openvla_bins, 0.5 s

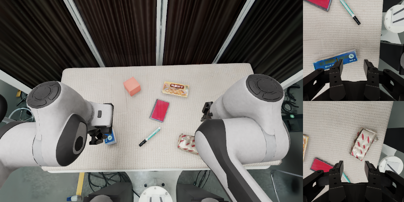R 209 95 615, -3 37 93, 15 92 -37, 42. L -184 112 626, 10 39 92, 2 92 -39, 42. Camera 874, -1 -38 -93

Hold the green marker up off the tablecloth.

96 132 156 125 115 112 126 145 135 148 131 134 115 125
